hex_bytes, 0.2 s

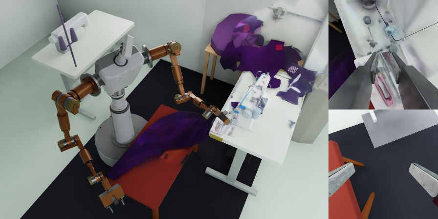R -325 1949 776, 32 85 -42, -79 -1 -61, 84. L 458 1703 1363, 45 84 32, 58 0 -81, 17. Base. Head 50 49. Camera 1763, 0 76 65, 100 0 0

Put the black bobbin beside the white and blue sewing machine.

80080080080080080000C9BE6CF9306297F5ABACD4800800800800800
